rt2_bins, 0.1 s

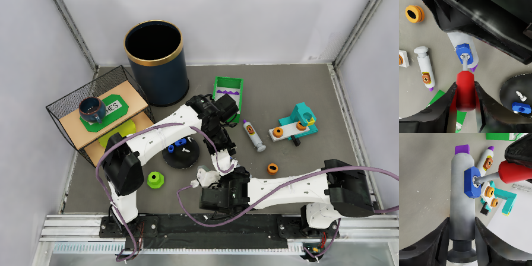R 157 -73 122, 80 0 -60, 58 -25 78, 32. L 216 -26 164, -26 -39 -88, -34 89 -29, 22. Camera -157 31 965, 48 3 -87, 1 -100 -3

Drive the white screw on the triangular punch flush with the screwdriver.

0 128 128 128 128 128 128 255 128 128 129 128 127 127 255
